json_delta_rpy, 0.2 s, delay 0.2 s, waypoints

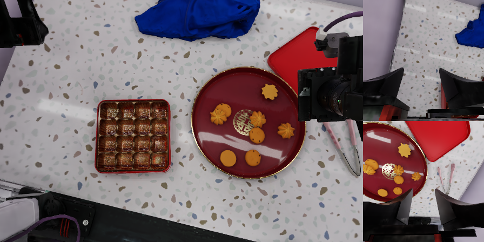R 363 -234 160, 41 -4 -91, 26 -95 16, 57. L 373 408 214, 70 13 -70, 23 -97 5, 89. Camera 145 19 735, 21 4 -98, 22 -97 1

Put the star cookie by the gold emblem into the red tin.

{"right": {"position": {"x": -1.5, "y": 51.0, "z": -50.0}, "rotation": {"roll": 1.3, "pitch": 16.0, "yaw": 11.9}, "grip": 0.65}, "left": {"position": {"x": -3.7, "y": 7.3, "z": 6.0}, "rotation": {"roll": 2.4, "pitch": 1.2, "yaw": -0.3}}}
